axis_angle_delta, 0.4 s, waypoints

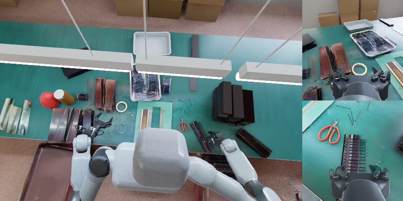R 240 -428 35, 34 23 -91, 56 -83 0, 80. L 294 326 208, 78 -23 -58, -28 -96 1, 89. Camera 32 -9 1386, 32 2 -95, 8 -100 1

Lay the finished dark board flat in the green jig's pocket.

right position: -2.0 1.7 -0.2; rotation: -0.45 0.67 -0.59 8.1; gripper: 8.0
